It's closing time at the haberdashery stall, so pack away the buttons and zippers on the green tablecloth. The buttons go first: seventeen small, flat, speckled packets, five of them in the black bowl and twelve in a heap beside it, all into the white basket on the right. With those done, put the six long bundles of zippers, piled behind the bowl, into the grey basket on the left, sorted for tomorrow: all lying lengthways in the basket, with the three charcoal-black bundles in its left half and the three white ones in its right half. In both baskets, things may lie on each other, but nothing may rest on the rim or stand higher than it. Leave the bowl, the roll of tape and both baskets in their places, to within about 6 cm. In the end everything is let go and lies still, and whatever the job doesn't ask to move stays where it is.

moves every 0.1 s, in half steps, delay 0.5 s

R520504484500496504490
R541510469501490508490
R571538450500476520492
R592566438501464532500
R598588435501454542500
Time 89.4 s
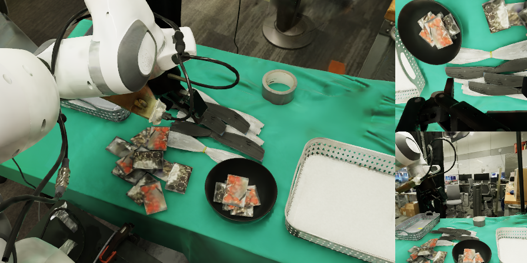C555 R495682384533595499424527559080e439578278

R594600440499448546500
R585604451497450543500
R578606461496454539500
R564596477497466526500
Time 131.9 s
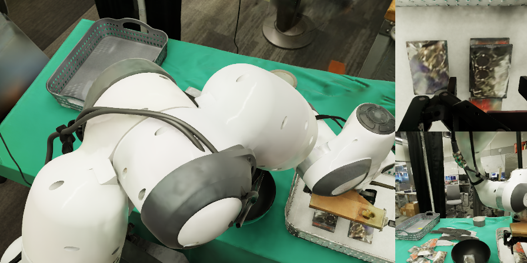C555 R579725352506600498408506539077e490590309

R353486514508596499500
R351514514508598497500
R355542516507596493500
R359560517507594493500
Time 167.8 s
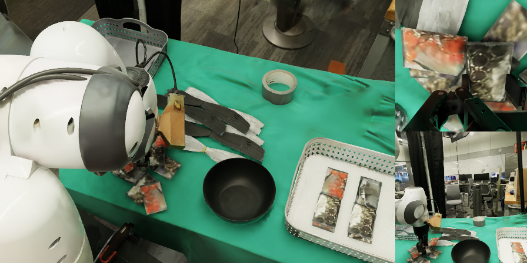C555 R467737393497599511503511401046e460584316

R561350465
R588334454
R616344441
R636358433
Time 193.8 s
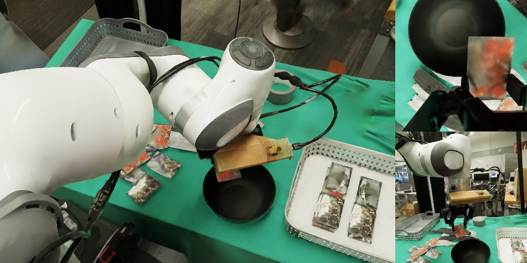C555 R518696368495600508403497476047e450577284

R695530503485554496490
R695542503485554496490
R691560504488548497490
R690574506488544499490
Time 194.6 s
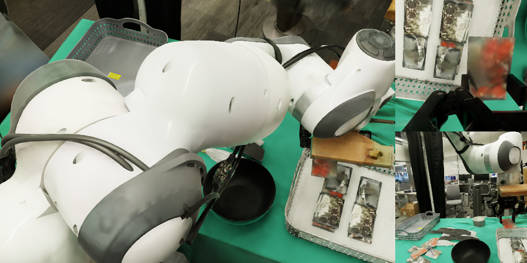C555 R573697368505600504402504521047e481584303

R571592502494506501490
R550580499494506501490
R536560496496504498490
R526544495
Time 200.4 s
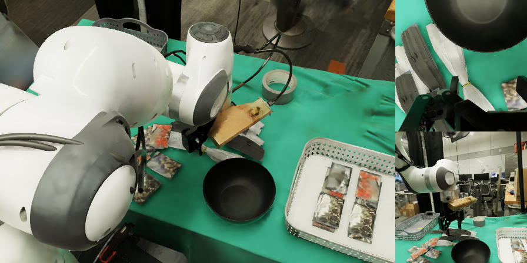C555 R506712385504600497424501435070e461579300

R474522497
R492510497
R496502498
hold
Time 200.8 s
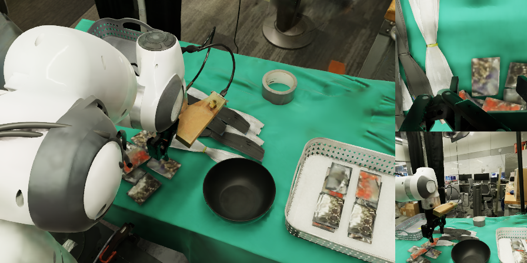C555 R485719386505600498444501417070e457579301

hold
hold
R498500496
R498500496
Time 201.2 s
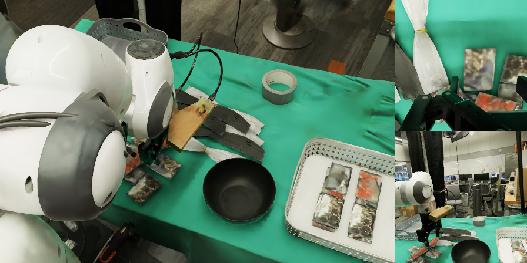C555 R481723386504600498447500415070e458579303

hold
hold
hold
R502496498
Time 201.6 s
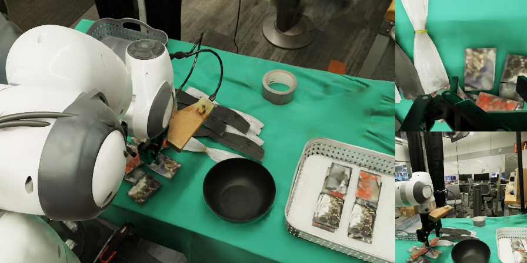C555 R481723386504600498446501416070e458579303

R502496498
R502496498
hold
hold
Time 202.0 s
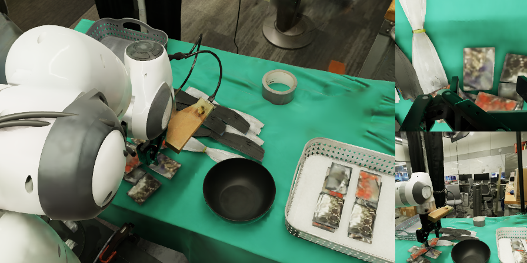C555 R480723386504600498446501416070e457579303

hold
hold
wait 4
R504520502496500502500
R510538503
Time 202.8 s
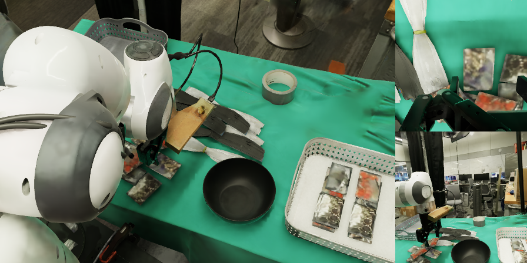C555 R481722386504600499445501416070e457579303

R512560503494500503500
R515578506494500505500
R511584509494500505500
R507584511
R506570515
R506558519
R506544521
R504534522
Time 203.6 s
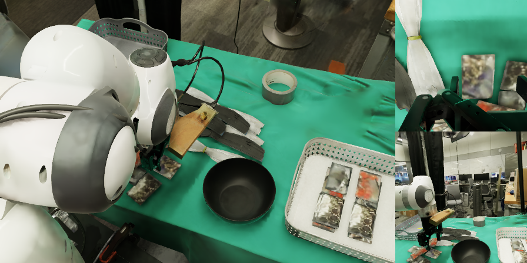C555 R482728384504600497446499416070e460580306

R504528520
R502524518
R502520518
R504516518
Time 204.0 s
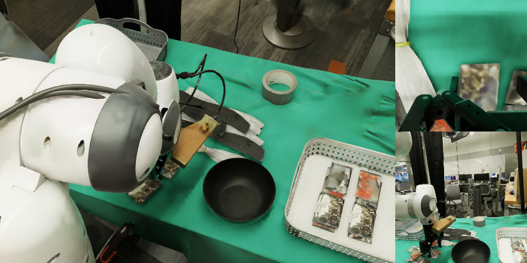C555 R482737383502600495446497416070e466583313

R504514518
R504514518
R504514516
R501514514
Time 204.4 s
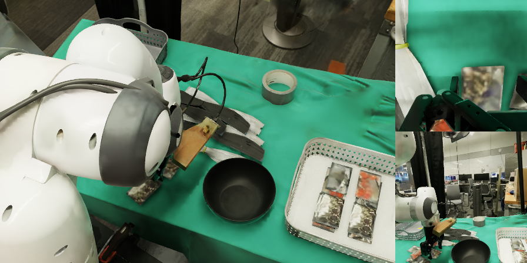C555 R482739383502600495446497416070e467584315

R501512510
R501508506
R500502502500500500462
R500498500502500500462
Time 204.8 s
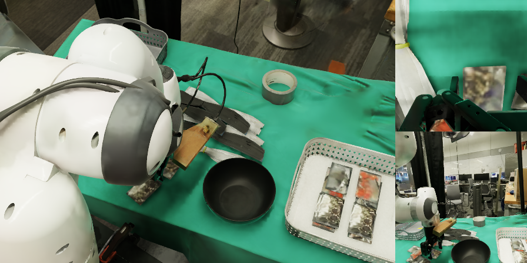C555 R483740384502600495446497416070e468585316

R500496498502500498464
R495500490500500500473
R492504483496500500481
R492504483496500500484
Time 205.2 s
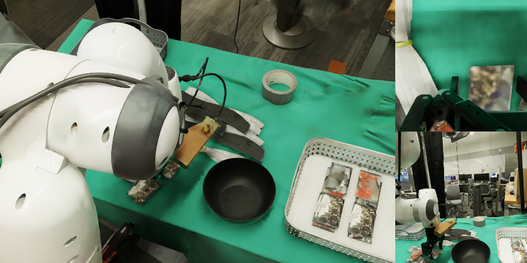C555 R483742386502600495445497416069e469586318

R492504481496500500484
R492504481496500500484
R492504481
R492504481
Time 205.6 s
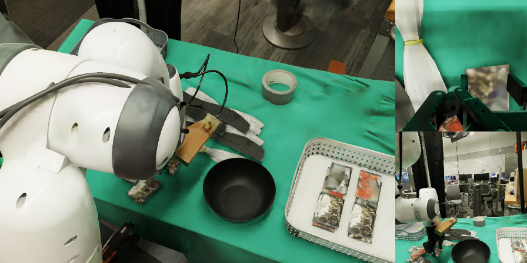C555 R484741388503600497445499416049e469586318

R492480483
R492456483
R502416484
R512380485
R546350479
R573334472
R603344463
R620358457
R636384453500504504490
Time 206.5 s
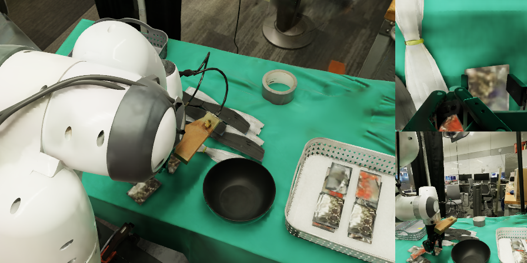C555 R484737388503600496444498417048e468585315

R644404454501512506490
R646426458503538508490
R647440462505560508490
R639458467507578507490
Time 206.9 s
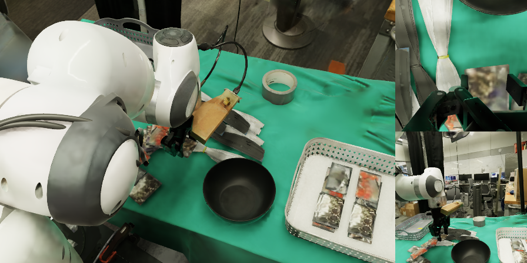C555 R497716387505600496444499417048e461579303

R630474474507590507490
R623490481507596507490
R617500485507598507490
R619512487507598505490
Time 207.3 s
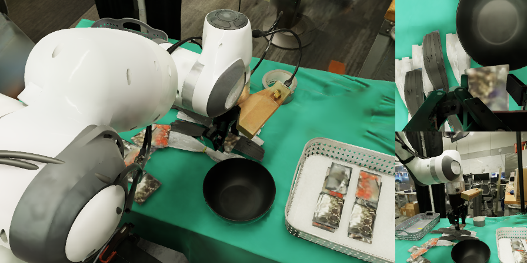C555 R522702381506600496434501424048e461578297

R623520487506598503490
R635540487506594503490
R646556488506592501490
R640578491506570501490
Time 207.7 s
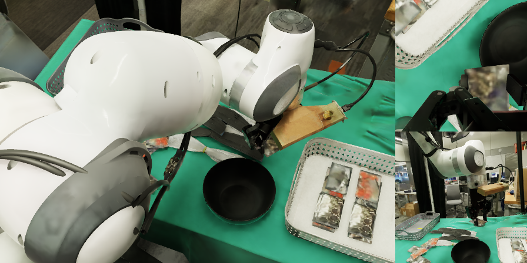C555 R544697375506600498408505461048e467579298

R628594496504548502490
R599602503502526504490
R575604510502514504490
R548592515504506504490
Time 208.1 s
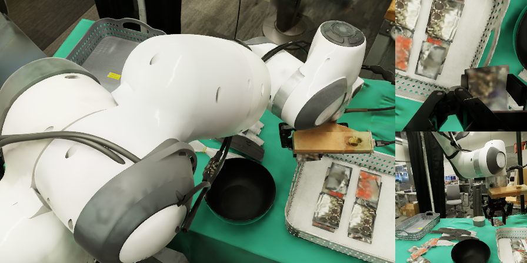C555 R564700370506600497401507510048e478583303

R530578515504502504490
R515558510
R507542509
R494520503504502504517
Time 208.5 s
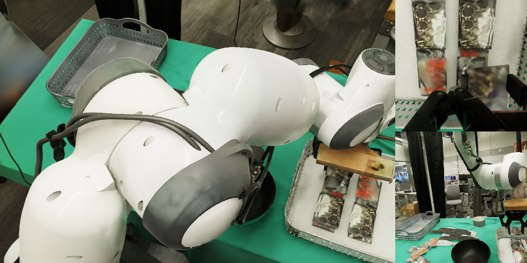C555 R582713367507600496406507534048e491591310

R485506496504502502516
R485496496504502502516
R483494496504500502510
R483494496
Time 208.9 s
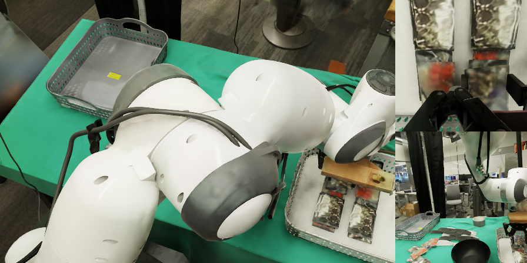C555 R587726368506600496407507536048e499599314

R483494494
R481494494
R481494494
R483494494
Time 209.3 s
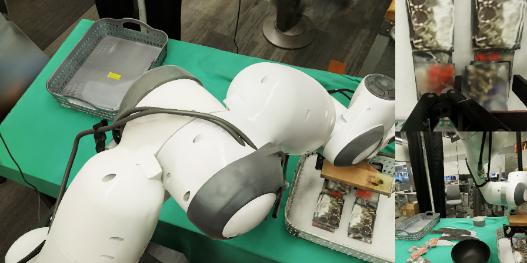C555 R588729368506600496407507536063e501600315

R485492496
R488490499
R492492503
R494496505
R498500504
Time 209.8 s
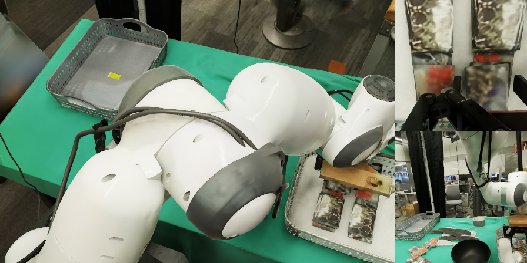C555 R587729368507600496407507536064e500600315

hold
R502504500
R502504500
R502504500
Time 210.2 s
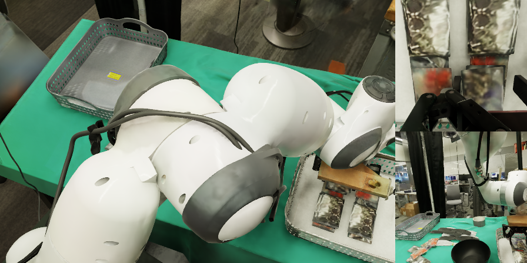C555 R586728367506600497407507537064e499598314

R502502502
R502502502
R502502502
R502502502
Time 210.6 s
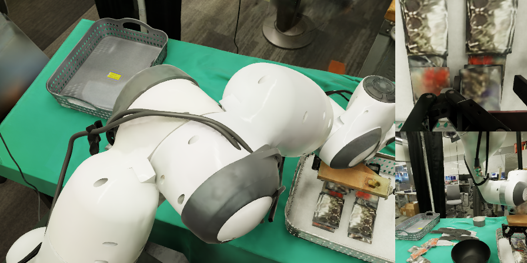C555 R585728367506600498407506536064e499598314

R502502502
R502502502
R502502502
R502502502
R502502502
R502502502
R502502502
R502502502
R502500502
R504500504
R500468504500502500506
R496436504500502500506
R473396507500502502505
R447362508
R407348512
R375348513
R340372513
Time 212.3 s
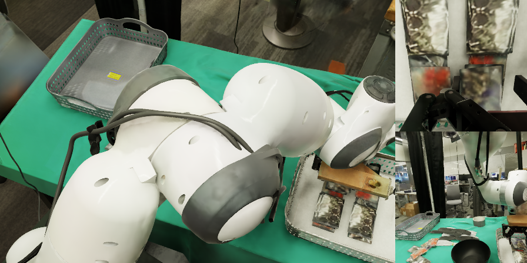C555 R586727368506600498407506536068e499598313

R320394511
R308418509496504500500
R303432505496506500500
R303448503496506500500
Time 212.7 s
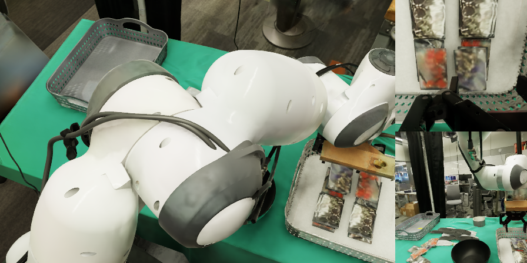C555 R582710372506600499406505535070e492592310

R303458503496506500500
R305468503496496498500
R307476503496484498500
R309486504496466496500
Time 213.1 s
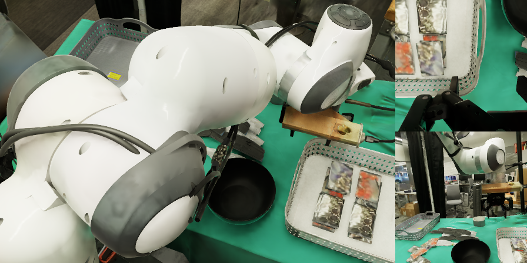C555 R559694379505600500406505534070e476583304

R313492504496450496500
R317502504496432496500
R322508505498420496500
R328516508497412494500
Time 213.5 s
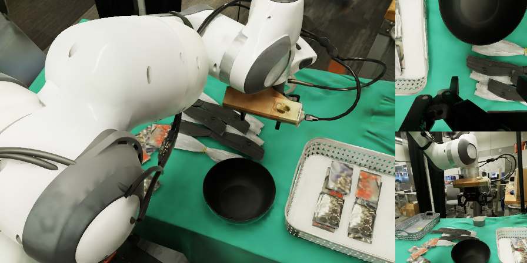C555 R532689386504600499405504531070e463579297

R334524512499408494500
R339534515499406494500
R341542517501406494500
R347556520501410494500
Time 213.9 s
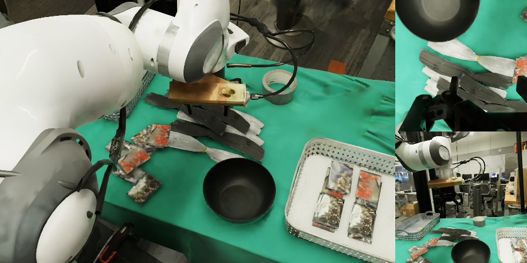C555 R503688391505600498400505503070e453577292

R352570524501414494500
R368588526499426494500
R386600526499436494500
R416610525499458494500
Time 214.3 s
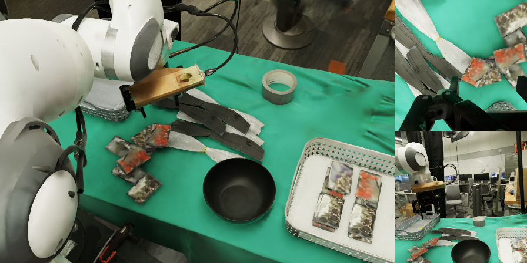C555 R477692396507600500410507457070e449577290

R438614523500476496500
R466608518500490498500
R482600516
R493566513
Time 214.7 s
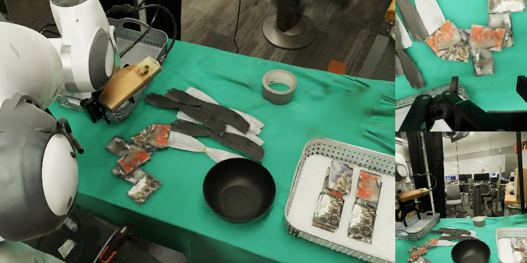C555 R452702401508600505436509424070e448578295

R501536512
R507512511
R509498511503502494500
R509496507503502494500
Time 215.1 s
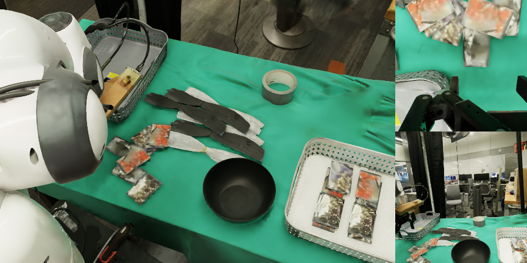C555 R442718403508600505448509415070e452580308

R506496503
R504498500
hold
hold
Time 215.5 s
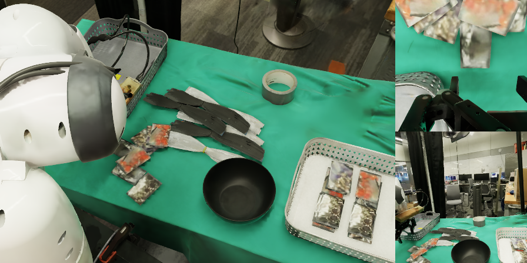C555 R441724404506600505448507415070e455583315

hold
R509482493498520500500
R517464488498540500500
R527458485496562502500
